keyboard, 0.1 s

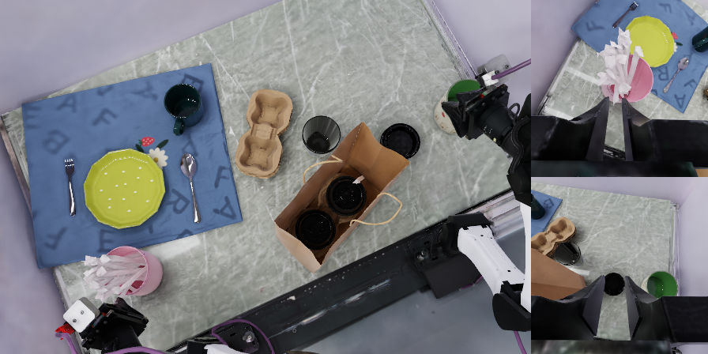R 345 960 356, -49 43 76, 84 0 54, 30. L -299 1073 -20, -54 52 66, 67 -21 71, 20. Camera 1309, -1 98 21, 100 1 0

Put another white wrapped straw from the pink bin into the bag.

L> f3 w1
